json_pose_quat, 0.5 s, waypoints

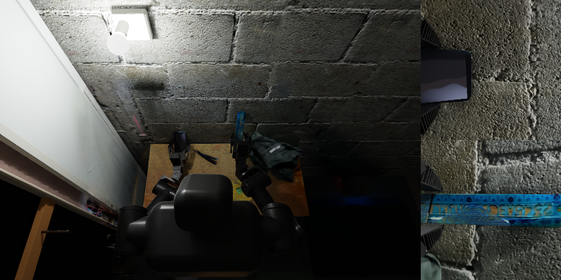R 543 -171 170, 97 -1 -24, -1 -100 0, 45. L 563 156 89, 100 0 -3, 0 -100 -1, 72. Camera -111 -20 1317, 48 0 -88, -1 -100 -1
{"right": {"position": [0.543, -0.171, 0.170], "rotation": [0.003, 0.786, -0.004, 0.618], "gripper": 0.045}, "left": {"position": [0.563, 0.156, 0.089], "rotation": [0.003, -0.719, 0.004, -0.695], "gripper": 0.072}}

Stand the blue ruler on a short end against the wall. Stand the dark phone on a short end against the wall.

{"right": {"position": [0.543, -0.170, 0.169], "gripper": 0.060}, "left": {"position": [0.563, 0.154, 0.089], "rotation": [-0.001, -0.719, 0.007, -0.695], "gripper": 0.088}}
